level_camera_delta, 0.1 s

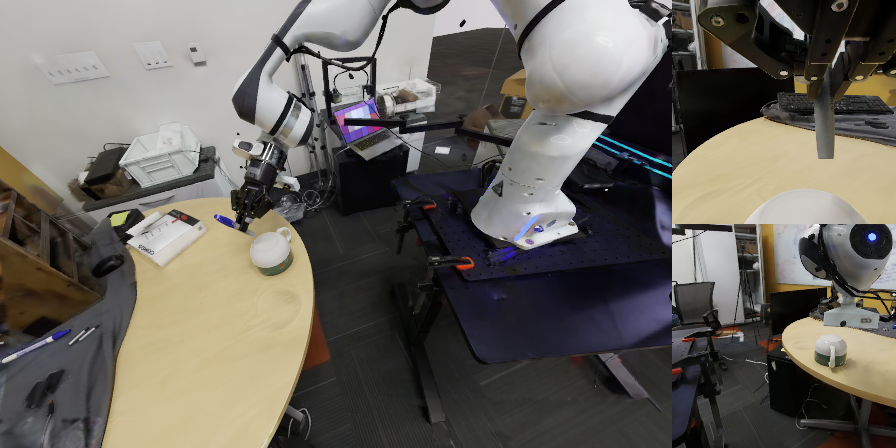R -279 376 398, -37 53 -77, -90 2 44, 15. Camera 558, -7 70 71, 100 10 0

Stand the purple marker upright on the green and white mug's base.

R530496525461494519485
